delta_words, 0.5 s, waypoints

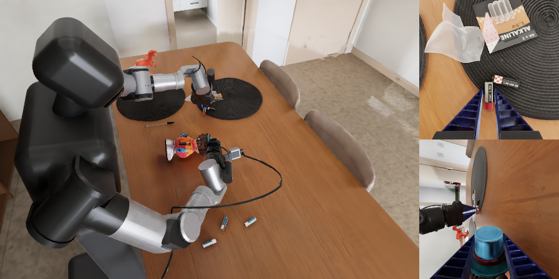R 19 862 811, 11 34 93, 15 92 -35, 46. L -35 901 1120, 6 88 46, 99 0 -13, 22. Camera 931, -1 72 70, 100 1 0

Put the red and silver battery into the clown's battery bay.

R left 1 tipaway 0 close 8 L down 14 away 2 tipaway 0 open 1
